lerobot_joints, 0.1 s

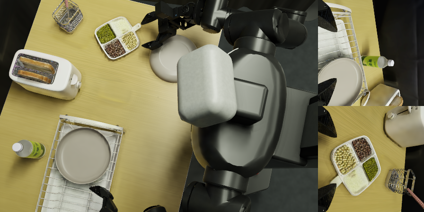R joints 34 -22 -16 -122 -17 33 22, 368 -324 57, 75 25 -62, 29 -96 -4, 92. L joints 19 9 29 -153 -14 74 -55, 377 340 232, 78 -21 -58, -25 -97 1, 92. Camera 157 181 1353, 5 -18 -98, -97 -25 0
{"right_j1.pos": 33.9, "right_j2.pos": -22.4, "right_j3.pos": -16.2, "right_j4.pos": -122.1, "right_j5.pos": -17.3, "right_j6.pos": 32.9, "right_j7.pos": 22.3, "right_grip.pos": 100, "left_j1.pos": 19.4, "left_j2.pos": 9.4, "left_j3.pos": 29.0, "left_j4.pos": -153.4, "left_j5.pos": -13.7, "left_j6.pos": 73.8, "left_j7.pos": -55.0, "left_grip.pos": 100}

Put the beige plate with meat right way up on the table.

{"right_j1.pos": 33.6, "right_j2.pos": -20.3, "right_j3.pos": -15.2, "right_j4.pos": -127.0, "right_j5.pos": -17.4, "right_j6.pos": 39.8, "right_j7.pos": 17.7, "right_grip.pos": 100, "left_j1.pos": 19.4, "left_j2.pos": 9.4, "left_j3.pos": 29.0, "left_j4.pos": -153.4, "left_j5.pos": -13.7, "left_j6.pos": 73.8, "left_j7.pos": -55.0, "left_grip.pos": 100}
